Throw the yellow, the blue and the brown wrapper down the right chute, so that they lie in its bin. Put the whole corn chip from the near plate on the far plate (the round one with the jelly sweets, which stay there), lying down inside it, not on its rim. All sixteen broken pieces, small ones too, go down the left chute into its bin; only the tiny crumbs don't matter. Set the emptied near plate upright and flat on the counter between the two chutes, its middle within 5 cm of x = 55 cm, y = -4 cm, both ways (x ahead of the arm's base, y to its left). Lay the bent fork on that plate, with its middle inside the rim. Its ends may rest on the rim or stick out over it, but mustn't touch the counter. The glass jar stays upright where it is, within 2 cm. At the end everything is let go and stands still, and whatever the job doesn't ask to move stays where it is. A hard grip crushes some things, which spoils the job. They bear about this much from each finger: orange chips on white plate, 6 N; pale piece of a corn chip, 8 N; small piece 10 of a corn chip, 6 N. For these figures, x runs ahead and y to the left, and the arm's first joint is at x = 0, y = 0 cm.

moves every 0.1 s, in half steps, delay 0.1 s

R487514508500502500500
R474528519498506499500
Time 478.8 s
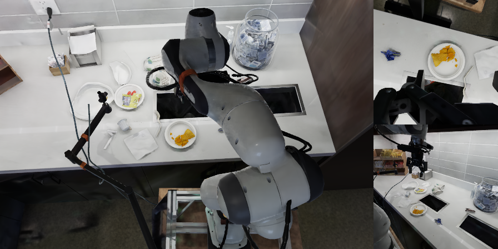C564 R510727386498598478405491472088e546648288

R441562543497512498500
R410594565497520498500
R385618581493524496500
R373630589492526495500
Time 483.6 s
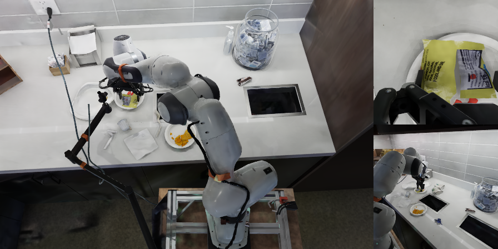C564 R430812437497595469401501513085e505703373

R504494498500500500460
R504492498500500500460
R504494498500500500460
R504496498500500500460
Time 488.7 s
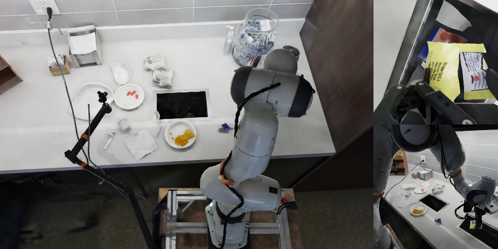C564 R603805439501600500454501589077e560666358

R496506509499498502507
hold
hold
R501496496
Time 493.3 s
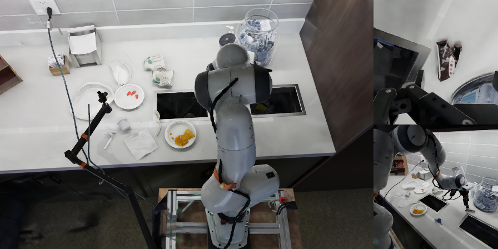C564 R570801470533593517454500589088e535672365

hold
hold
hold
hold
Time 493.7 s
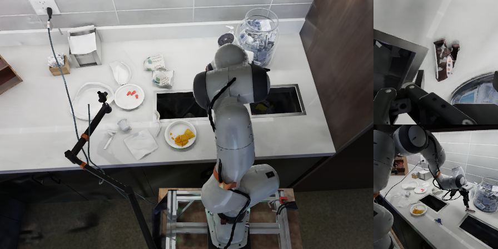C564 R571801471534592518454500589088e534673366

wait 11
R498500496
R498500496
hold
hold
hold
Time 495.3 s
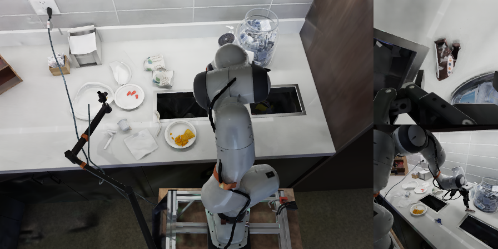C564 R571801470534593518454500589088e534673366

hold
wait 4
R509514497498496499468
R517526492498494499468
R524538492498494499471
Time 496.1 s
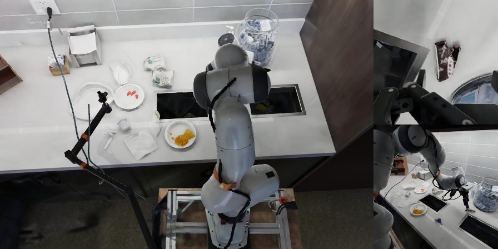C564 R571802469534593517454501589075e535673366

R530546498500492500481
R528550509503492499491
R526554515503494499500
R521550519503494499500
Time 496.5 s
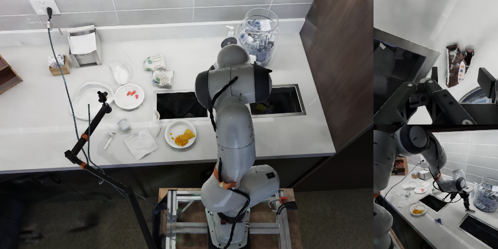C564 R574806467533593516453502588056e536674367

R516546523503494499500
R512534525503496499500
R509524527
R507516526
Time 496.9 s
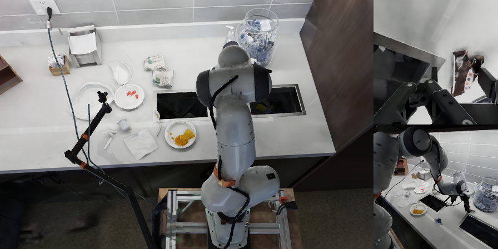C564 R575811467533593516452502588056e537676369

R507514526504496501500
R506514523
R506514523
R507514519503498499460
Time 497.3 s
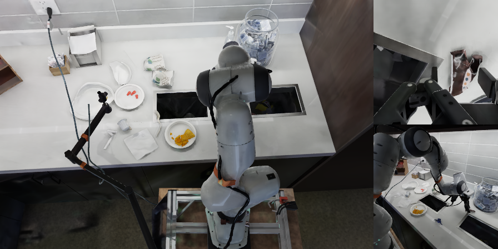C564 R576811468533593517451501587056e537677370

R505512515503498499460
R502508508501498498460
R499502504500500500460
R500498500500500500464
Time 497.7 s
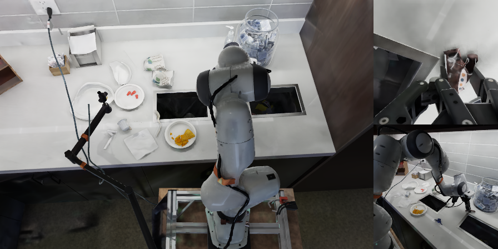C564 R576813470533593518450500587034e537679372

R499498497500500500465
R501498496500500500465
R501498496500500500465
R501498496
R501498496
R501498496
R501498496
R501498496
R501498496
R501498496
R501498496
R501498496
R501498496
R501498496
R498498496
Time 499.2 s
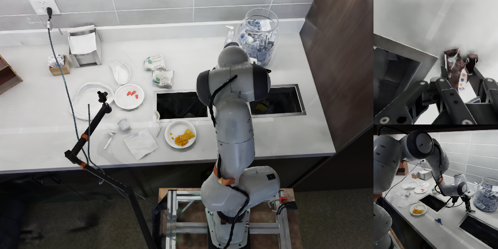C564 R576813470533593519450500587034e537679372

R498498496
hold
hold
R494478498
